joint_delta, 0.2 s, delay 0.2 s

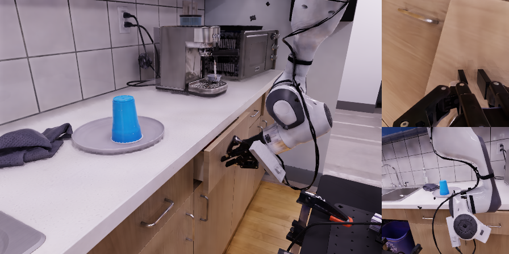R joints -52 44 8 -124 127 139 -103, 481 -305 -116, 80 3 -60, 56 33 76, 21. Camera 177 443 317, 48 -80 -36, -86 -51 0

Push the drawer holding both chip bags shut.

R523534508553510489490501
